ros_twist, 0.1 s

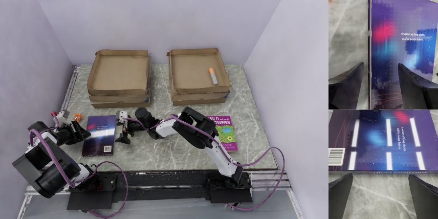R 238 221 36, -4 97 -25, 100 4 1, 87. L 221 386 45, 69 -29 -67, 5 -89 45, 53. Camera -122 7 858, 51 -3 -86, -2 -100 2

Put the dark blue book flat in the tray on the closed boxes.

right_twist: {linear: {x: -0.015, y: 0.037, z: -0.022}, angular: {x: -0.01, y: -0.01, z: 0.02}}
right_gripper: {position: 0.087}
left_twist: {linear: {x: -0.010, y: -0.066, z: -0.006}, angular: {x: -0.20, y: 0.03, z: -0.02}}
left_gripper: {position: 0.054}
